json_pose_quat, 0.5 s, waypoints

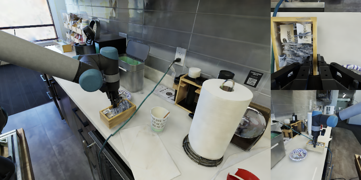R 548 -58 83, 0 0 -100, 0 100 0, 9. Camera 234 -574 552, 57 63 -53, 75 -66 2
{"arm": {"position": [0.548, -0.058, 0.083], "rotation": [0.001, -0.001, 1.000, 0.000], "gripper": 0.009}}

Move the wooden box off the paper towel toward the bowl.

{"arm": {"position": [0.549, -0.058, 0.065], "rotation": [0.000, 0.002, 1.000, 0.001], "gripper": 0.000}}
